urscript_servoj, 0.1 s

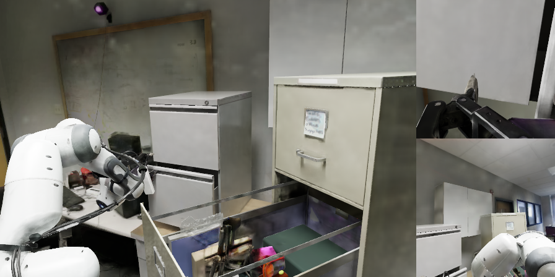R joints 49 37 -16 -100 -144 117 73, 745 392 375, 96 10 24, 24 1 -97, 88. Camera -182 -556 795, 81 54 -23, 55 -84 -3
servoj([0.8517, 0.6527, -0.2735, -1.7521, -2.5171, 2.0429, 1.2705])
rq_move(0)

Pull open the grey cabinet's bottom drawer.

servoj([0.9284, 0.4860, -0.2714, -2.0018, -2.5128, 1.9332, 1.2890])
